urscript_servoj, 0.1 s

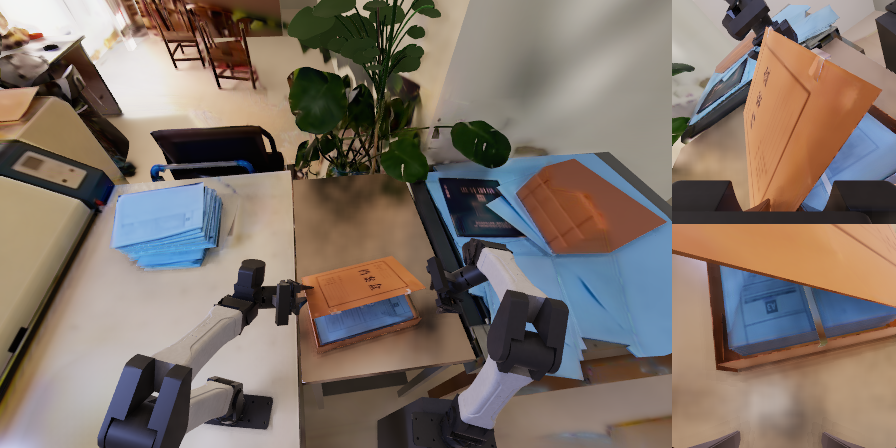R joints -8 110 80 -71 -32 -108, 325 -270 49, -8 55 -83, 99 12 -1, 74. L joints -8 73 31 1 58 73, 288 116 105, 28 -90 -34, -82 -4 -57, 25. Camera -52 23 865, 62 4 -79, 8 -100 2
servoj([-0.1433, 1.9184, 1.4016, -1.2439, -0.5663, -1.8871]) # right
rq_move(0) # right
servoj([-0.1335, 1.2774, 0.5457, 0.0187, 1.0188, 1.2804]) # left
rq_move(169) # left

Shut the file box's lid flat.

servoj([-0.1439, 1.9167, 1.4024, -1.2387, -0.5673, -1.8847]) # right
servoj([-0.1533, 1.2429, 0.4612, 0.0935, 0.9764, 1.5422]) # left
